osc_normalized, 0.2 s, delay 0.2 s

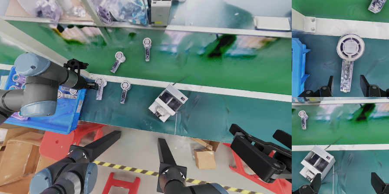R 379 -352 418, 47 1 -88, 1 -100 0, 88. L 468 253 95, 0 0 -100, 10 -100 0, 50. Camera 387 -126 654, 13 8 -99, 15 -99 -7

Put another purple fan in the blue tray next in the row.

[0.000, 0.000, 0.000, 0.000, 0.000, 0.000, -1.00, 0.000, -0.001, -0.002, 0.001, 0.000, 0.005, -0.15]
